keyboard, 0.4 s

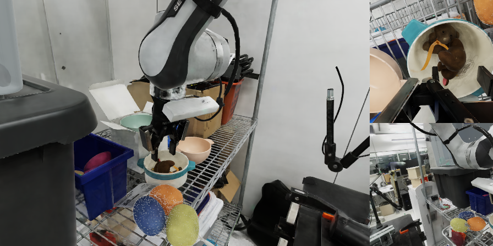R -46 289 497, -6 100 5, -76 -1 -65, 56. Camera 371, 2 37 93, 100 -4 0

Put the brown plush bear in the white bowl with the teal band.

> r49
